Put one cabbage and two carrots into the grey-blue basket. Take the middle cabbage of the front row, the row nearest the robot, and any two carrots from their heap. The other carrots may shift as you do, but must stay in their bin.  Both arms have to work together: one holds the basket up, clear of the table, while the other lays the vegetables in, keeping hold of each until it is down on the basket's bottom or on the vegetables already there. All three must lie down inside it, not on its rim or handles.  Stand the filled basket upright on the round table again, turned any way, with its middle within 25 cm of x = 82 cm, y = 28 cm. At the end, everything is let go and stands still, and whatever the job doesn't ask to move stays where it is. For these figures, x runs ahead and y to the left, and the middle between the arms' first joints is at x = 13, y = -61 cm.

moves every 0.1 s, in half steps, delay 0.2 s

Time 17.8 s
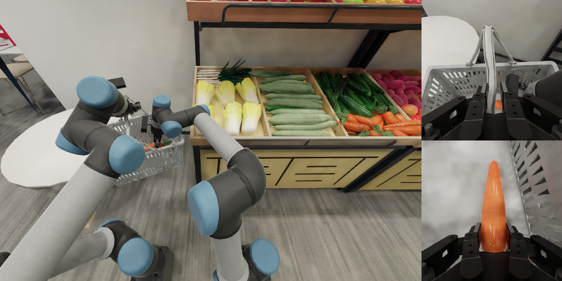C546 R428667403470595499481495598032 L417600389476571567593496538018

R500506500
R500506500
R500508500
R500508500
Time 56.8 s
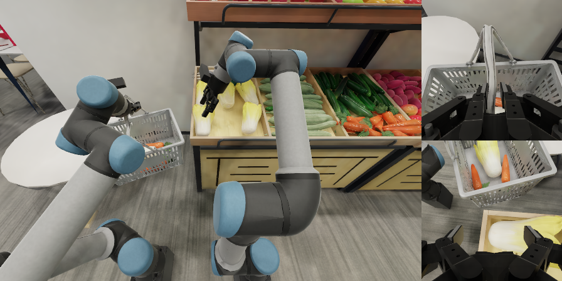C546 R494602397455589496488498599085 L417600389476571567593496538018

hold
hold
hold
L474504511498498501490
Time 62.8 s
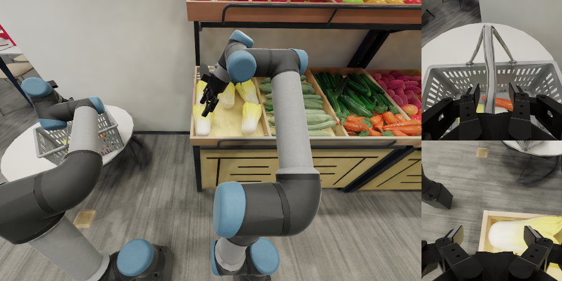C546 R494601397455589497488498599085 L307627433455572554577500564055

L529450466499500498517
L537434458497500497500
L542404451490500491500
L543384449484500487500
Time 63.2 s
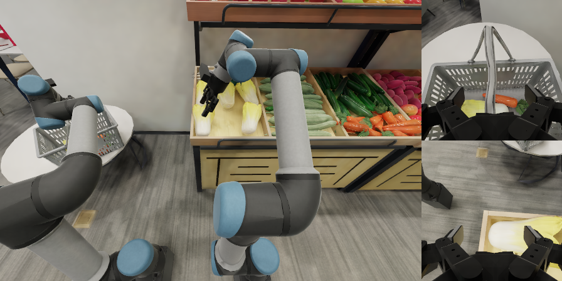C546 R494601397455589497488498599085 L312619426457574552577500564085

L539382455483500486500
L536398461486500487500
L524428475492502491500
L518448481493502494500
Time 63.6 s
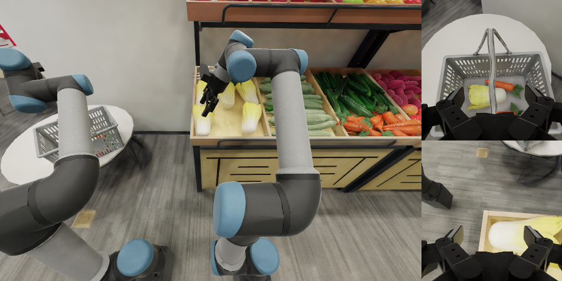C546 R494601397455589497488498599085 L318601418463582543576500564085

L508474494
L506486498
hold
hold
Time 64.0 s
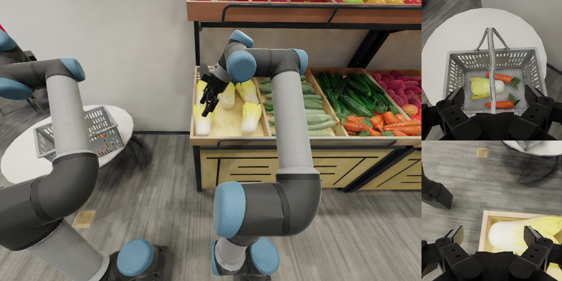C546 R494601397455589497488498599085 L320596417465584541577501564085

hold
hold
hold
hold
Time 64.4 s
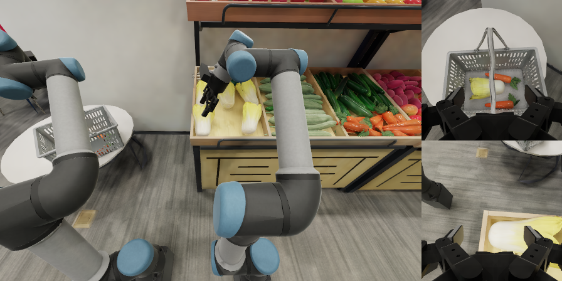C546 R494601397455589497488498599085 L320596417465584541577501564085

hold
hold
hold
hold
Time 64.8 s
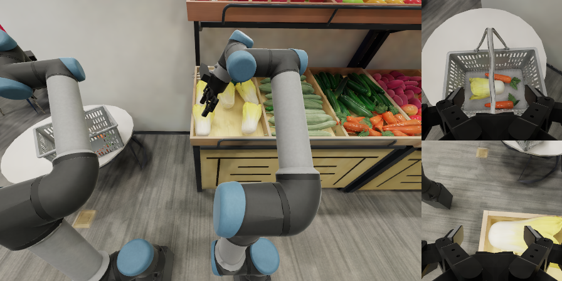C546 R494601397455589497488498599085 L320596417465584542577501564085

hold
hold
hold
hold
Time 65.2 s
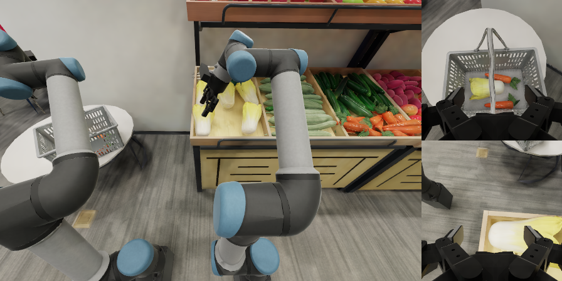C546 R494601397455589497488498599085 L320596417465584542577501564085

done
